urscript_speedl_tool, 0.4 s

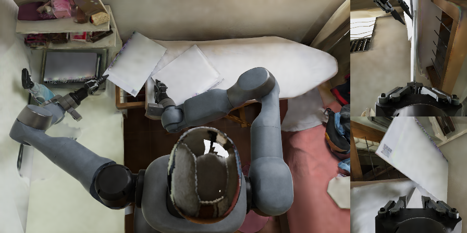R -80 1167 543, -28 55 79, 23 -76 61, 31. L -310 1152 574, 74 7 67, -15 99 7, 4. Camera 1270, 1 95 31, 100 -1 0

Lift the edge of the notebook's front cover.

speedl(in_tool([-0.028, 0.017, 0.012, 0.00, 0.00, 0.00]), a=5) # right
rq_move(180) # right
speedl(in_tool([-0.004, -0.004, -0.004, 0.00, 0.00, 0.00]), a=5) # left
rq_move(255) # left
